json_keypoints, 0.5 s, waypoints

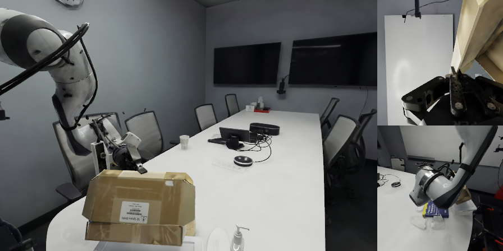R 453 -138 355, -31 -95 1, 1 -2 -100, 3. Camera 111 -532 638, 81 53 -26, 55 -84 -1
{"arm": {"points": [489.8, -24.2, 353.2, 452.9, -138.2, 366.3, 453.1, -138.6, 343.2]}}

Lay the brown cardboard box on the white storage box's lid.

{"arm": {"points": [480.1, -53.6, 308.0, 434.7, -164.7, 318.0, 434.6, -164.7, 298.0]}}
